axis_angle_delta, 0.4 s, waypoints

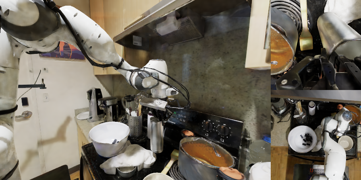R 622 -116 239, 22 2 -97, -14 99 -1, 6. Camera 134 -459 502, 64 76 -13, 76 -65 -1

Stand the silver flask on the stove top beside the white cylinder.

position: 11.3 7.1 -2.7; rotation: 0.14 0.61 -0.78 1.8; gripper: 0.0
